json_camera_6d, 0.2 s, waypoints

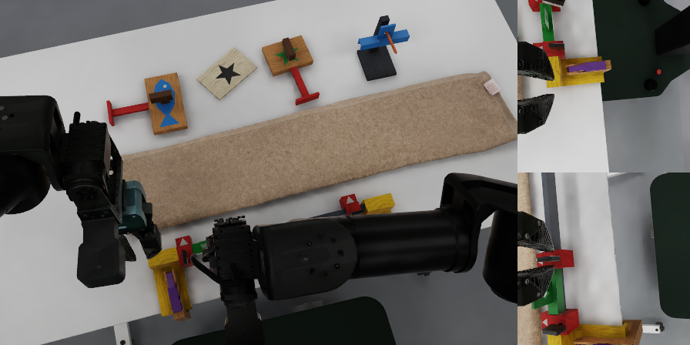R -38 122 805, -4 7 100, -99 13 -4, 19. L -191 131 756, 3 58 82, -99 14 -6, 19. Camera 856, 0 -34 -94
{"right": {"position": [-0.038, 0.122, 0.805], "rotation": [0.133, 0.989, -0.064, -0.990, 0.131, -0.045], "gripper": 0.019}, "left": {"position": [-0.191, 0.131, 0.756], "rotation": [0.149, 0.804, -0.575, -0.988, 0.141, -0.060], "gripper": 0.019}}

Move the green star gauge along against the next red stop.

{"right": {"position": [-0.038, 0.125, 0.805], "rotation": [0.143, 0.987, -0.071, -0.989, 0.140, -0.049], "gripper": 0.020}, "left": {"position": [-0.191, 0.131, 0.756], "rotation": [0.150, 0.804, -0.576, -0.988, 0.141, -0.061], "gripper": 0.020}}
